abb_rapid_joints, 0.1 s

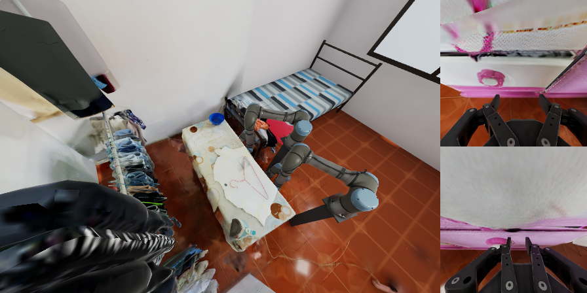R joints -125 -184 -97 40 118 -38, 453 -614 250, 65 12 -75, 19 -98 0, 37. L joints -149 -189 -88 23 131 -64, 308 -148 200, 69 13 -71, 18 -98 0, 88. Camera 878 236 1715, -18 -53 -83, -95 30 1
T_ROB_R: MoveAbsJ [-124.6,-183.8,-96.9,40.5,118.1,-38.2], vmax, fine, tool0;
T_ROB_R: g_MoveTo 36.9;
T_ROB_L: MoveAbsJ [-149.1,-188.6,-87.6,23.1,130.7,-64.0], vmax, fine, tool0;
T_ROB_L: g_MoveTo 87.6;

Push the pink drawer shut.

T_ROB_R: MoveAbsJ [-127.7,-178.8,-104.2,41.4,119.5,-41.3], vmax, fine, tool0;
T_ROB_R: g_MoveTo 72.7;
